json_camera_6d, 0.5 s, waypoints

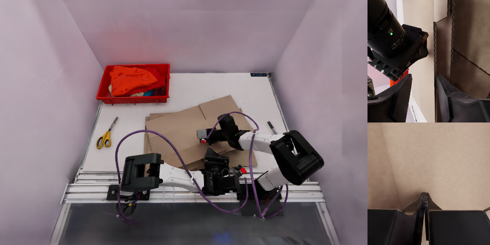R 95 77 895, -80 12 59, -10 -99 7, 0. L 127 148 792, 26 -57 78, 16 82 55, 40. Camera 855, -2 -51 -86
{"right": {"position": [0.095, 0.077, 0.895], "rotation": [-0.593, 0.003, -0.805, -0.101, -0.992, 0.071], "gripper": 0.000}, "left": {"position": [0.127, 0.148, 0.792], "rotation": [0.953, 0.018, -0.302, 0.159, 0.820, 0.550], "gripper": 0.040}}

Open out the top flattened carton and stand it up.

{"right": {"position": [0.098, 0.087, 0.897], "rotation": [-0.600, -0.030, -0.799, -0.103, -0.988, 0.115], "gripper": 0.000}, "left": {"position": [0.132, 0.149, 0.791], "rotation": [0.951, 0.021, -0.309, 0.157, 0.828, 0.538], "gripper": 0.040}}
